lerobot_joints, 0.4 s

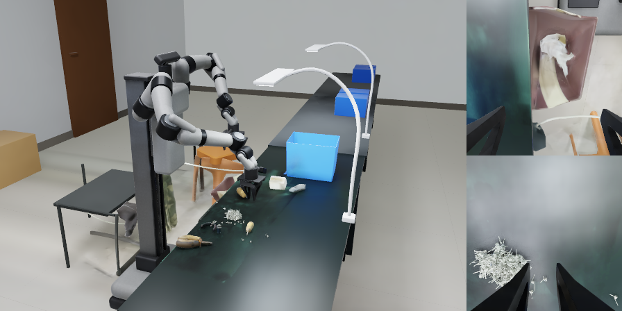R joints -49 44 -63 -103 -8 54 -61, 455 -171 82, 3 2 -100, 99 -16 3, 24. L joints -81 77 -104 -138 9 48 -42, 238 202 146, -1 0 -100, -100 0 1, 89. Camera 909 -1657 833, -32 88 -34, 94 34 0
{"right_j1.pos": -49.3, "right_j2.pos": 44.4, "right_j3.pos": -63.0, "right_j4.pos": -102.7, "right_j5.pos": -8.3, "right_j6.pos": 54.0, "right_j7.pos": -61.1, "right_grip.pos": 26, "left_j1.pos": -81.5, "left_j2.pos": 76.6, "left_j3.pos": -104.0, "left_j4.pos": -137.9, "left_j5.pos": 9.2, "left_j6.pos": 48.0, "left_j7.pos": -41.8, "left_grip.pos": 99}

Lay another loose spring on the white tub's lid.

{"right_j1.pos": -46.4, "right_j2.pos": 50.8, "right_j3.pos": -58.9, "right_j4.pos": -101.9, "right_j5.pos": -4.2, "right_j6.pos": 54.4, "right_j7.pos": -59.7, "right_grip.pos": 27, "left_j1.pos": -81.5, "left_j2.pos": 76.6, "left_j3.pos": -104.0, "left_j4.pos": -137.9, "left_j5.pos": 9.2, "left_j6.pos": 48.0, "left_j7.pos": -41.8, "left_grip.pos": 99}
